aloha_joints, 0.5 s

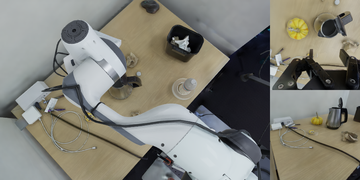R joints 27 19 -29 -80 9 96 -113, 650 35 341, 0 -3 -100, -94 -33 1, 64. Camera 397 114 1069, 14 -16 -98, -75 -67 0
[0.469, 0.335, -0.510, -1.396, 0.162, 1.677, -1.964, 0.73]

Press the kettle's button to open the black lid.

[0.452, 0.369, -0.507, -1.345, 0.189, 1.655, -1.974, 1.00]
